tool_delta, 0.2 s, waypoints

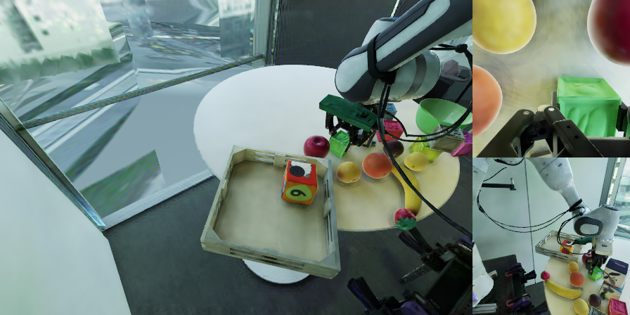R 325 483 528, 0 100 0, -67 0 74, 50. Camera 518, 0 72 69, 100 0 0

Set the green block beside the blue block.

R501497500500500500460
